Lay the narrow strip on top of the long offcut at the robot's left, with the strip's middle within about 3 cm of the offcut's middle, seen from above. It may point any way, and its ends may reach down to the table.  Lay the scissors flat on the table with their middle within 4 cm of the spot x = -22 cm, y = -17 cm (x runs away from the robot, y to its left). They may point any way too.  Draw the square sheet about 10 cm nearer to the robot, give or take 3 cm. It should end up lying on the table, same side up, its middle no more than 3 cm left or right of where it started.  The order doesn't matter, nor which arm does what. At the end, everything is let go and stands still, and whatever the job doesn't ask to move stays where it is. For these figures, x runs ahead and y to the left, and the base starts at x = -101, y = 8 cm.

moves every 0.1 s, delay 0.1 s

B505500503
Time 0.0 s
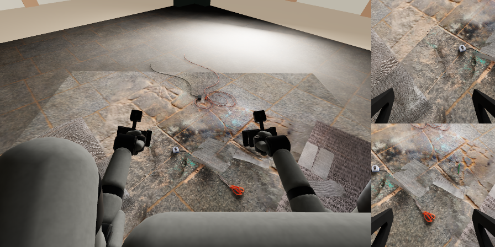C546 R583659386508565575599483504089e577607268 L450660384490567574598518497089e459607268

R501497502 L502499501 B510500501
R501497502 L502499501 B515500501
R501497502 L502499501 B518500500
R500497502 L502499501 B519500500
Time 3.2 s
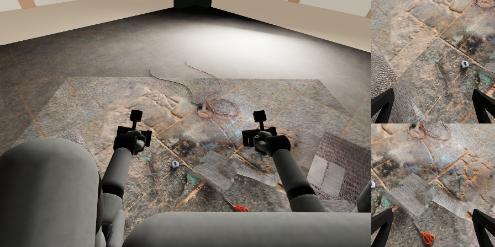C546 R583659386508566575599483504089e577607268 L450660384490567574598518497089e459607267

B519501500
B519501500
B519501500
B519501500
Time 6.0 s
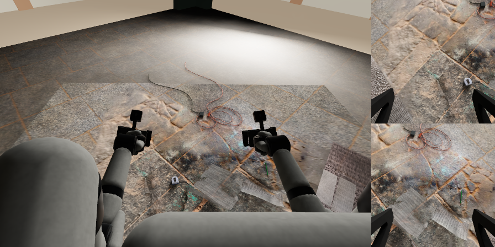C546 R583659386508566575599483504089e577607268 L450660384490567574598518497089e459607267

B519501500
B519501500
B519501500
B519501500
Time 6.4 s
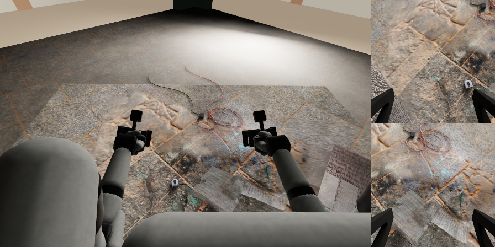C546 R583659386508566575599483504089e577607268 L450660384490567574598518497089e459607267

B519501500
B519501500
B519501500
B519501500
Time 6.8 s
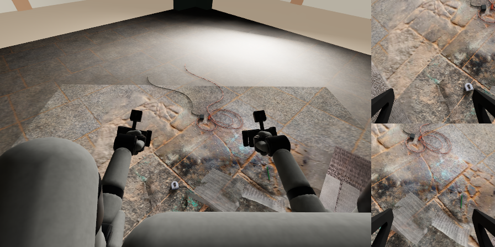C546 R583659386508566575599483504089e577607268 L450660384490567574598518497089e459607267

B519501501
B519501501
B519501500
B519501500
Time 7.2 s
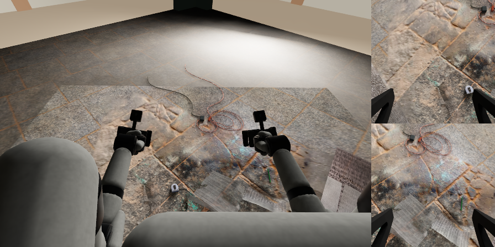C546 R583659386508566575599483504089e577607268 L450660384490567574598518497089e459607267

B519501500
B519501500
B519501500
B519501500
